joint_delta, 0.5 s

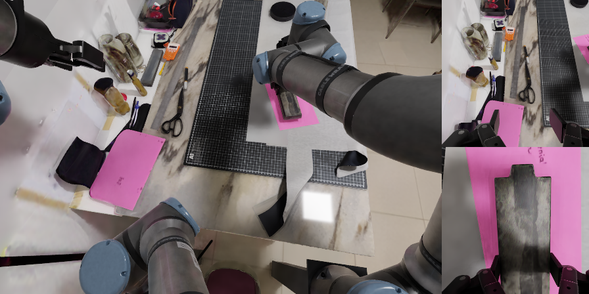R joints -65 -123 -90 -58 90 12, 650 -121 33, -2 0 -100, 23 -97 0, 65. L joints -44 -52 -110 -86 71 41, 369 340 417, 47 1 -88, 1 -100 0, 69. Camera 77 6 742, 40 11 -91, 14 -99 -6

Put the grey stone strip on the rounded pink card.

R500521515471499500460 L500500500500500500501
